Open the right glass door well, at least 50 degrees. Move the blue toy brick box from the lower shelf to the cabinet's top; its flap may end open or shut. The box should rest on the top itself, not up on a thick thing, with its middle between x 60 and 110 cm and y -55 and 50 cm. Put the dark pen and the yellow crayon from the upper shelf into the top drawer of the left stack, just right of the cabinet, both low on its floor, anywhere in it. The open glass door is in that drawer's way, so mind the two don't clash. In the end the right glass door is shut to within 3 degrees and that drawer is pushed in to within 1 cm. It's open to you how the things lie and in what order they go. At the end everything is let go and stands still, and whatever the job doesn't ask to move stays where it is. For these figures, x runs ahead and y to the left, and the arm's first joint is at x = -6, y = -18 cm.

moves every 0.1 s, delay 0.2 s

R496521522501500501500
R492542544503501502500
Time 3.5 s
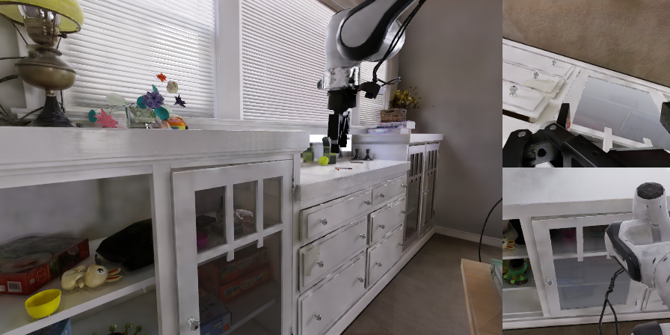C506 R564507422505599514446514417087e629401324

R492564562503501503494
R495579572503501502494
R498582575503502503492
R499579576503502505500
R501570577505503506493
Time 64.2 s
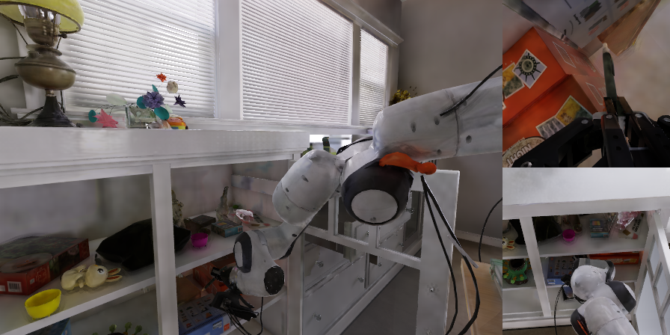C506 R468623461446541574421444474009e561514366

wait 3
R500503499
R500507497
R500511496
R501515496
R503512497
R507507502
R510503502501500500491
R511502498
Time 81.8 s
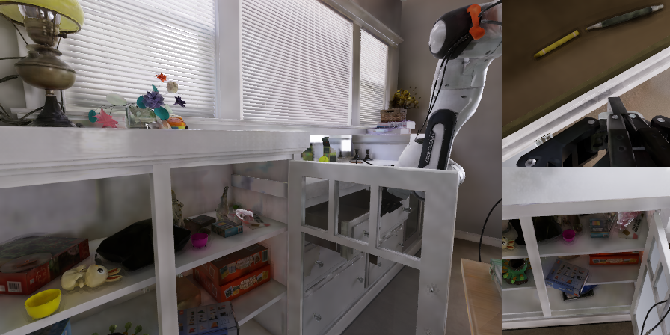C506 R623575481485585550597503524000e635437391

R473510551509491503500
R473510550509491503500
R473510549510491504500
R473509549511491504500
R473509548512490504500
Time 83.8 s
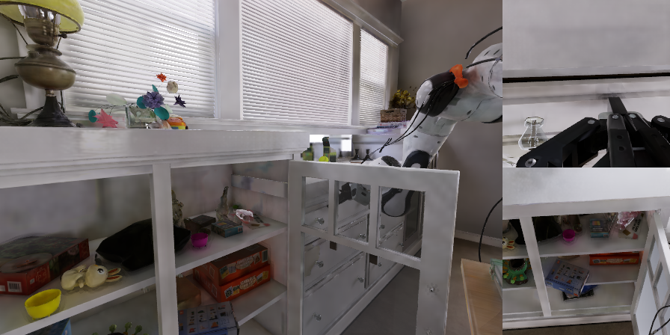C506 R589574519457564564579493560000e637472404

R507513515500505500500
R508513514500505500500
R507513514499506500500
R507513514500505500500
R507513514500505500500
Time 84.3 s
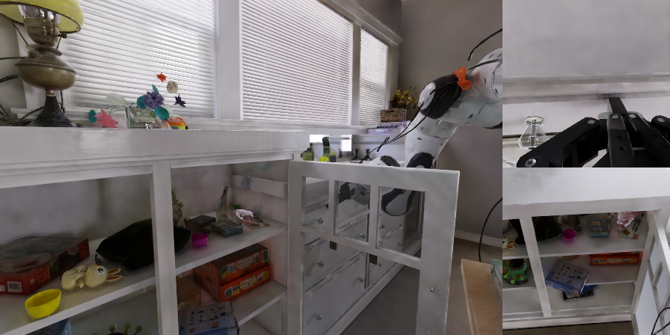C506 R588574520456564563579494561000e639475404

R507512513500505500500
R506509513500505500500
R505506512500504500500
R500500500500500500500
hold
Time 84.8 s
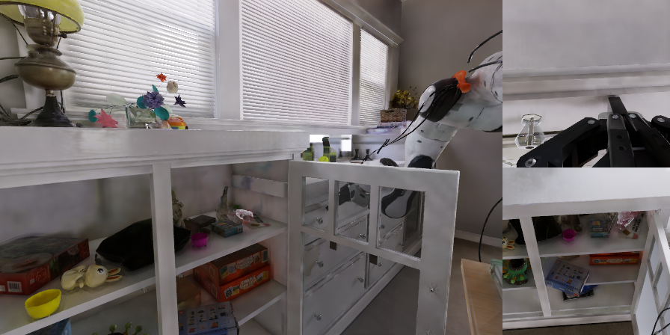C506 R588577520457564563580494560000e639476404

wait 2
R512495486
R525490472
R537485458
R550481447499499497500
R535450457498500493500
R513420469498501490500
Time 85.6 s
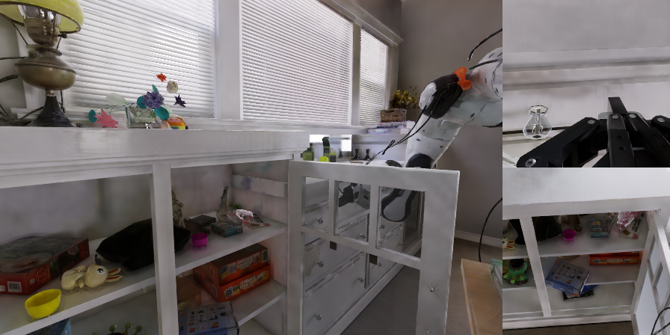C506 R590576516454562564580497560000e639471403

R493396474498502488500e466386461
R483387472498502486500e460382449
R484391462497505485500
R489397454498507485500
R497405444499508485500
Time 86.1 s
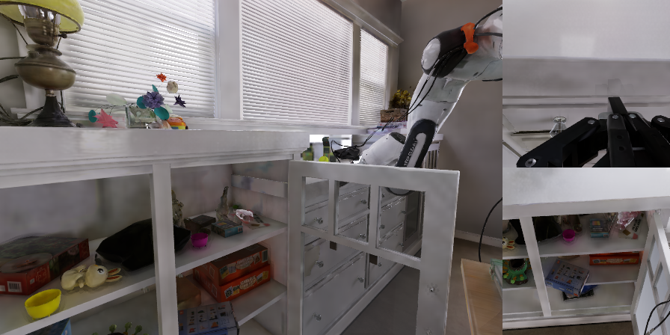C506 R586548509456563564577490563000e634445395

R502411438499509486500
R507418432501511487500
R510421428502511487500
R511430424504511488500
R511436421505511489500
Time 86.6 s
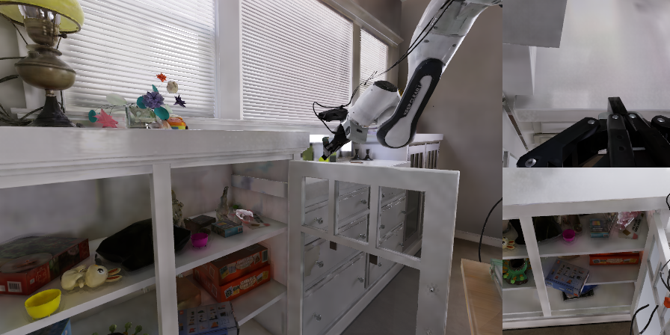C506 R575513494468567567577477560000e623415370

R506452421505509490514
R502465422505507491506
R492485424503502493512
R483499426502498495500
R473517426499493496520
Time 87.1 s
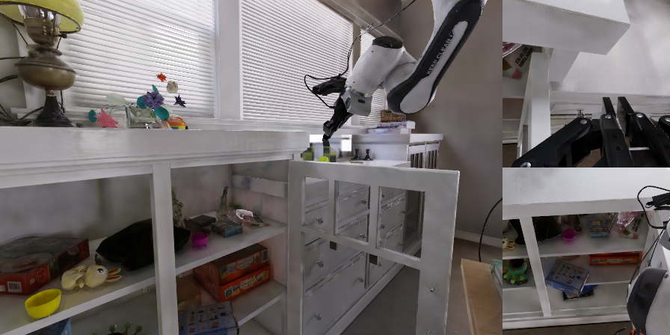C506 R569495468479567571575465556009e619402338

R467529427497489497513e500499471
R464539425495486497525e503500486
R461545424492483498517
R467547423491481498530
R473550422489481497522
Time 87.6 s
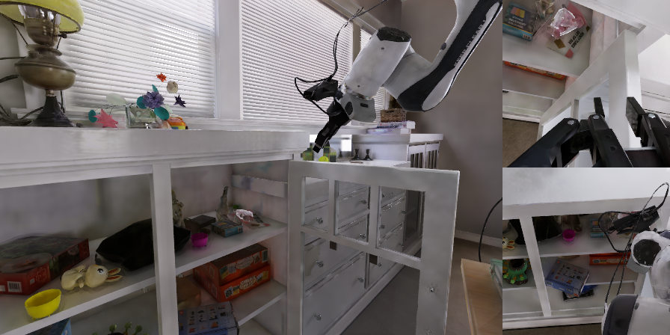C506 R552506438472571564561462569032e617401325

R482551426488481496527
R489552430488482494519
R493550447490483493520
R494548462492485492511
R490548486497488492515
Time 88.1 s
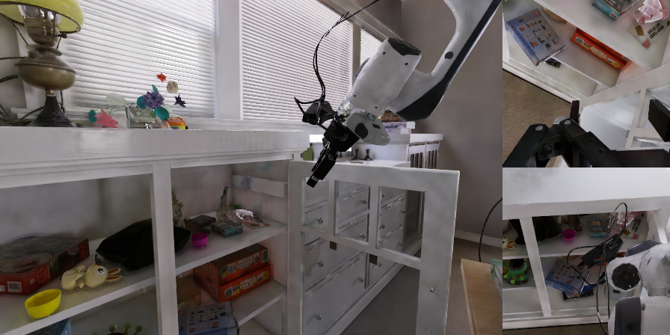C506 R541526407463581546536467587070e617401330

R484548506501489492508
R472552530506491493507
R462557545509493494500
R455565553512493494500
R452571556513493494500
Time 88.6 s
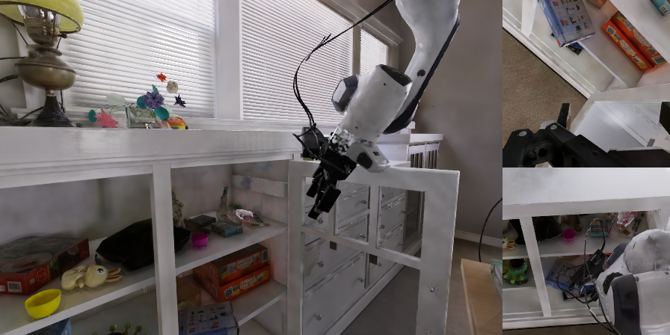C506 R536543401464585540515463592086e607405342

R452577554514492494500
R452580552515491494500
R454582547517489494500
R456584543517488495500
R458585537518488495500
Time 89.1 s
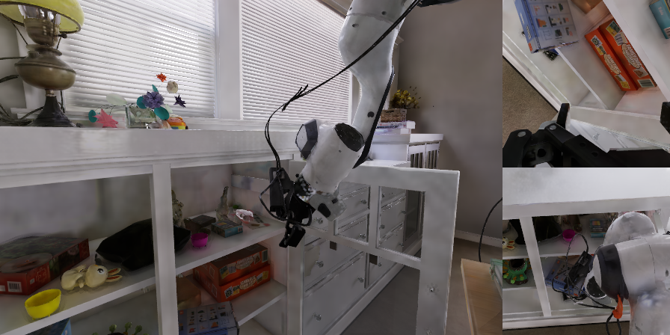C506 R519567417466578552504446584087e586420361

R460586533519487495500
R462587526519486496500
R464587520519485496500
R468587513520484497500e458593499
R471586509520483498500e461596489
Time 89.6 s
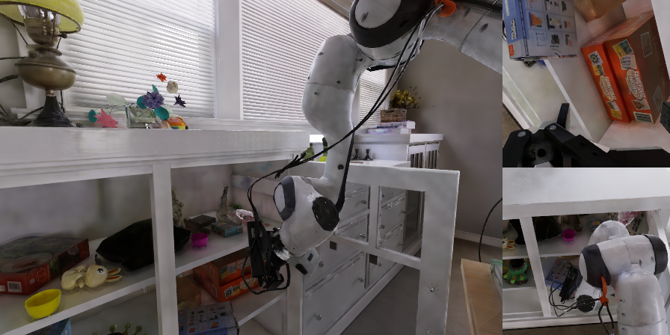C506 R504597425460567562489429570087e567447371

R475584502521482499500
R477582496521481499500
R482579489520480501500
R487577484520479501500e483600453
R492553493516485501500e488573459
